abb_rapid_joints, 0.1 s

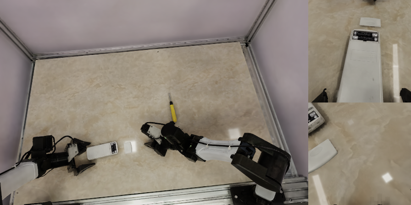R joints 53 114 52 22 -13 2, 250 7 19, 26 74 -62, 87 -46 -18, 34. L joints 0 87 22 -6 55 64, 217 260 23, 18 -82 -55, -97 -25 5, 85. Camera 53 -12 896, 39 -2 -92, -9 -100 -2
T_ROB_R: MoveAbsJ [53.5,113.7,51.7,22.1,-12.6,2.3], vmax, fine, tool0;
T_ROB_R: g_MoveTo 34.0;
T_ROB_L: MoveAbsJ [0.1,87.1,21.5,-5.6,54.8,64.0], vmax, fine, tool0;
T_ROB_L: g_MoveTo 85.3;

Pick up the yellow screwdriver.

T_ROB_R: MoveAbsJ [53.2,105.9,45.9,30.6,-3.8,11.5], vmax, fine, tool0;
T_ROB_R: g_MoveTo 33.5;
T_ROB_L: MoveAbsJ [-1.3,88.4,20.9,-0.7,52.9,62.6], vmax, fine, tool0;
T_ROB_L: g_MoveTo 85.2;
